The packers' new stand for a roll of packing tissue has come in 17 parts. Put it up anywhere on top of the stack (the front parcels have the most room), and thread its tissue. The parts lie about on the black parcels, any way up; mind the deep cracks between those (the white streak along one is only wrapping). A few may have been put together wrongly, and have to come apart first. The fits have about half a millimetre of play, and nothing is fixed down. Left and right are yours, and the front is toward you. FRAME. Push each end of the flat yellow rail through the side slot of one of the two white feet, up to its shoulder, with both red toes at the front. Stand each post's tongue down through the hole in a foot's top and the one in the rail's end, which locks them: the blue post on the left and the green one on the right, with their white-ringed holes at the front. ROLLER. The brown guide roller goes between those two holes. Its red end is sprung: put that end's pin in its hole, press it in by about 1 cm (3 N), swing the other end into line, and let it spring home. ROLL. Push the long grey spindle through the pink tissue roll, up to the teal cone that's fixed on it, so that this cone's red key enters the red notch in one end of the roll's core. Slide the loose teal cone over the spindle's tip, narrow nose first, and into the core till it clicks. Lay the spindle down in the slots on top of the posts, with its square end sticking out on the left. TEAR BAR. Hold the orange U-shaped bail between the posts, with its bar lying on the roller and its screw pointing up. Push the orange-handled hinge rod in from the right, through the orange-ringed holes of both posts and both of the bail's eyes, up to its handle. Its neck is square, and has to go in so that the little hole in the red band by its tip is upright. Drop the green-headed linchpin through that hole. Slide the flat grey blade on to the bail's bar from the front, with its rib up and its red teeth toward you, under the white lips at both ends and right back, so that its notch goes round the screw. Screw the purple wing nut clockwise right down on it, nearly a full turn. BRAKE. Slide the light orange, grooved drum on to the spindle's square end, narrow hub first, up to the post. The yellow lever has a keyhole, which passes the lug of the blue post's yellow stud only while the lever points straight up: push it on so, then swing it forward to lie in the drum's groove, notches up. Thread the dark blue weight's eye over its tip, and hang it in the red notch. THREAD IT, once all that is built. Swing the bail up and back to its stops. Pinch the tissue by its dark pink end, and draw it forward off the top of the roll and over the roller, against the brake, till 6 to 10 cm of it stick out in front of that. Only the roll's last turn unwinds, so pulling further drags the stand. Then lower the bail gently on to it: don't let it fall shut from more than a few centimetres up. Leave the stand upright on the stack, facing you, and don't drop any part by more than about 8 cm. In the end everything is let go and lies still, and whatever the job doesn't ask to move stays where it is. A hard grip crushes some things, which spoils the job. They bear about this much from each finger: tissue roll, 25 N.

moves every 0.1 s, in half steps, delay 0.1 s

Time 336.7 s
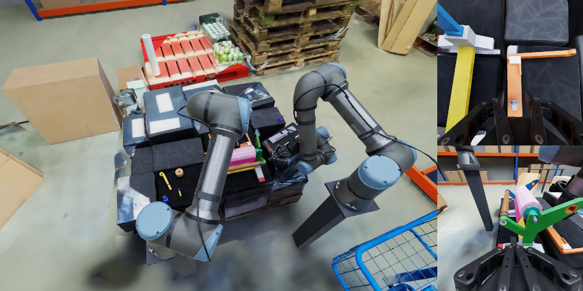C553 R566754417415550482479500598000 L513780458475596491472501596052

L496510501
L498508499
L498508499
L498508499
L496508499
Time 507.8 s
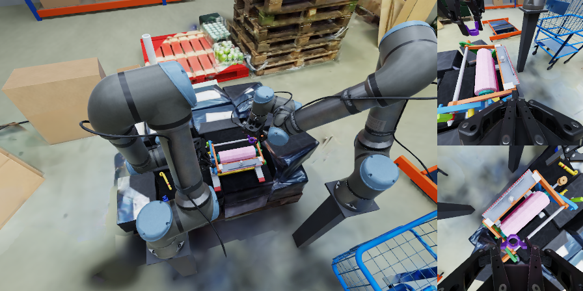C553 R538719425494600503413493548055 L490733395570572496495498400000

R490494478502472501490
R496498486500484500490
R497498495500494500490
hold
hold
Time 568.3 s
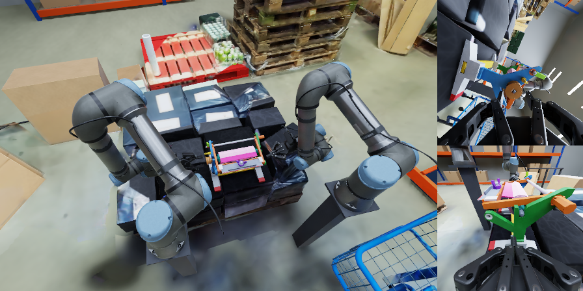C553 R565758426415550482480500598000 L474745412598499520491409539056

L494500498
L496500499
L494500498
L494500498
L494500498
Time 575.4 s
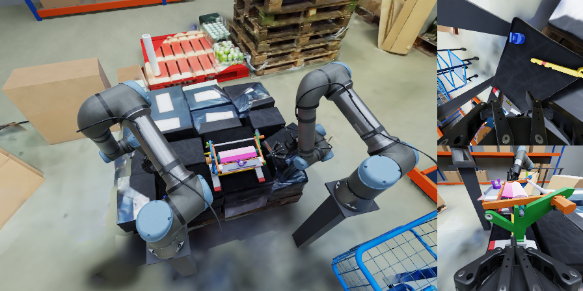C553 R565758426415550482480500598000 L438762399551584482444549567056

L481520494537558509500
L481518494537560510500
L480518496534560512500
L477516500532560511500
L477516500530562511500
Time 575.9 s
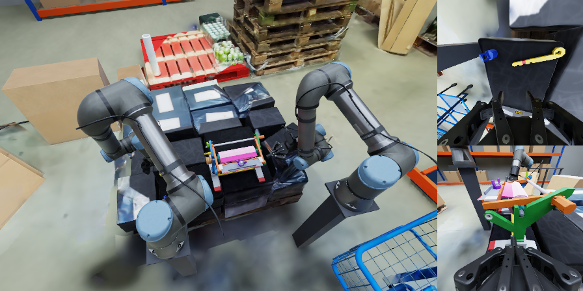C553 R565758426415550482480500598000 L433767398537592487480522596056

L477514500528562512500
L477512500527562514500
L477510502525560513500
L476510504523560513500
L478508504520558512500
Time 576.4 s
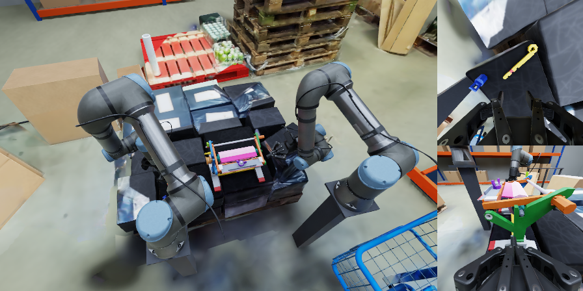C553 R565758426415550482480500598000 L428770398523597493527501596056

L478506504517556513500
L479504502515552513500
L480504503513548514500
L482502503511546513500
L484500506509542513500
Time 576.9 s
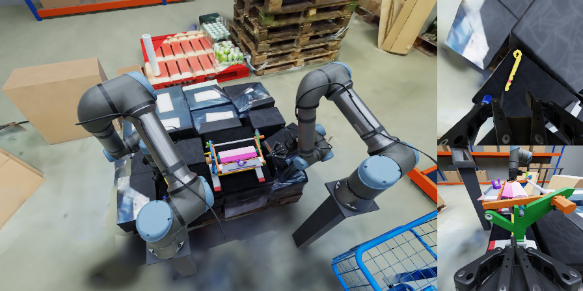C553 R565758426415550482480500598000 L423772398511599498565495576056

L484500504509538511500
L486500504508532509500
L489500503506526508500
L489498503504520507500
L491498502503516505500
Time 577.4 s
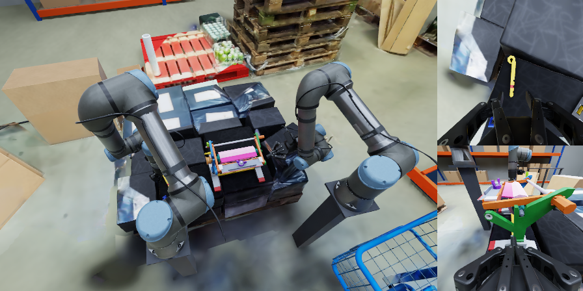C553 R565758426415550482480500598000 L420772399503600502583497556056

L495498503501510502500
hold
hold
hold
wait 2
L502512501500500500472
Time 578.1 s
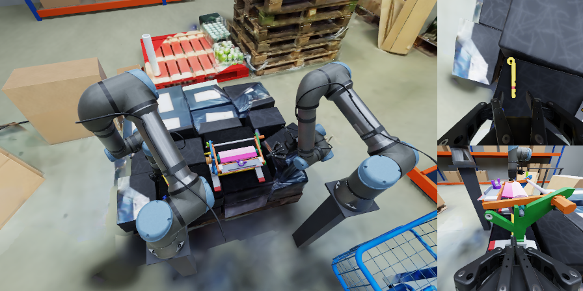C553 R565758426415550482480500598000 L419772399501600502586498551056

L500522500500500500472
L500532500499500498473
L500528500499500498489
L500526500
L500522500
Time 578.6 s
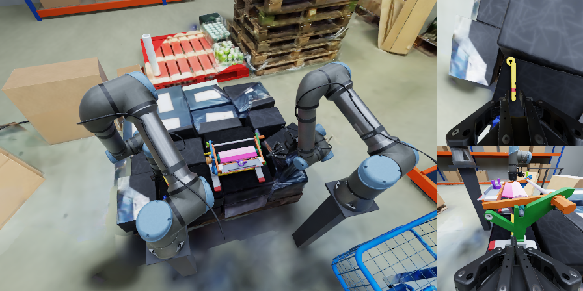C553 R565758426415550482480500598000 L419777399502600502586497551028

L500522500
L500520500
L502518501
L502516501
L502514501
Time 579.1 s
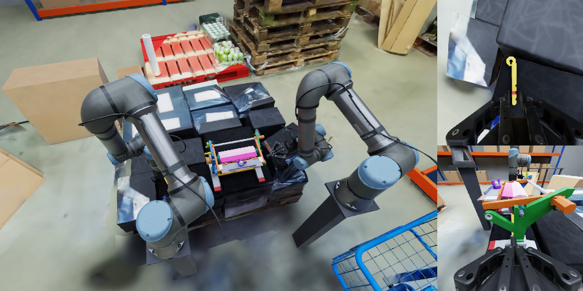C553 R565758426415550482480500598000 L419781399502600502586497551028

L501512498
L500512500
L501512498
L500512500
L502510499
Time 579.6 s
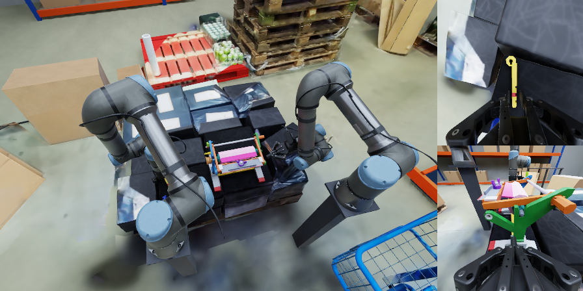C553 R565758426415550482480500598000 L419783399502600502586497551028

L502510501
L502508499
L500508500
L501508498
L501508498
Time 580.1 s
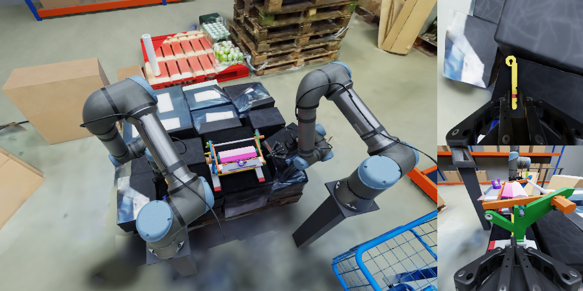C553 R565758426415550482480500598000 L419785399502600502586497551028

L501508498
L501508498
L500508500
L500508500
L500506500
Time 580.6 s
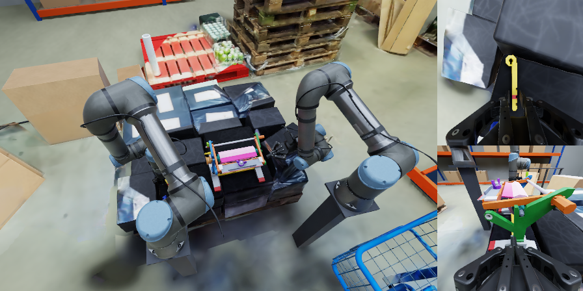C553 R565758426415550482480500598000 L419786399502600502586497551028

L501508498
L500506500
L500506500
hold
hold
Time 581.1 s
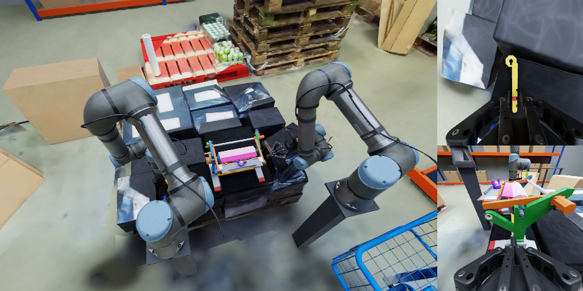C553 R565758426415550482480500598000 L419787399502600502586497551028

hold
L502502499500502500472
L501500498500502500472
L501500498500502500473
L500500500498500499488
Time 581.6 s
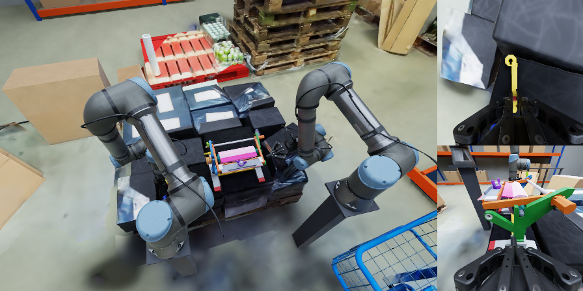C553 R565758426415550482480500598000 L419787399502600502586497551012

L500500500500500500488
L500500500500500500488
hold
hold
hold
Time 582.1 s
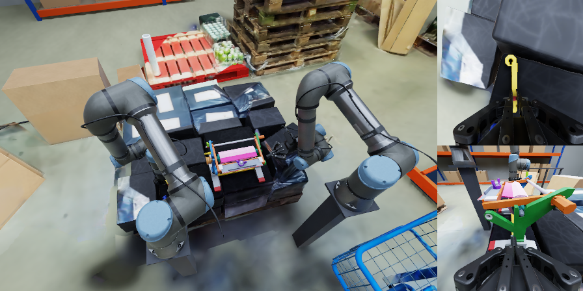C553 R565758426415550482480500598000 L419787399502600502586497551012

hold
L500488500
L500476500
L500478500
L500478500
L500476500
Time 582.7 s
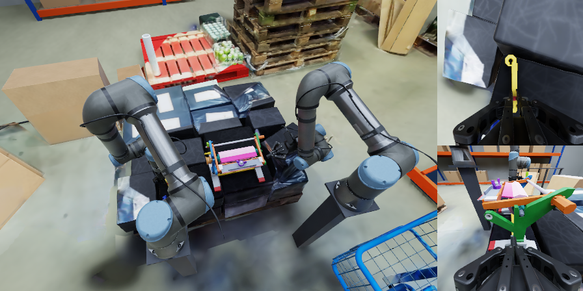C553 R565758426415550482480500598000 L419784399502600502586497551012

L500466500
L500466500
L500478500
L500478500
L500476500
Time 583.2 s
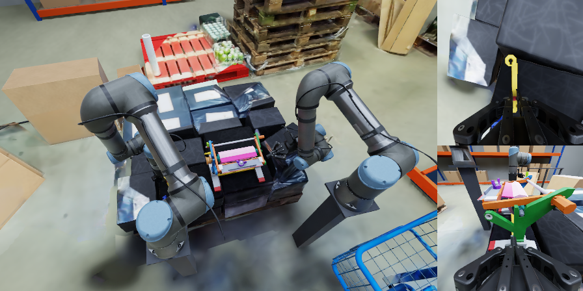C553 R565758426415550482480500598000 L419778399502600502586497551012

L500466500
L500466500
L501478498
L501490498
L501500498
